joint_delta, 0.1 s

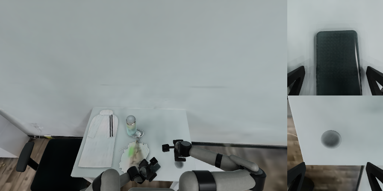R joints -53 74 -75 -141 -7 58 -57, 293 -211 164, 0 -1 -100, 100 -10 0, 89. L joints 8 49 -53 -137 18 52 13, 250 -29 17, 33 -47 -82, -83 -56 -1, 89. Camera -60 14 1180, 66 -2 -75, -6 -100 -3

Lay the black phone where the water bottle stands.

R500499502504500497498500 L502500499502499497499500
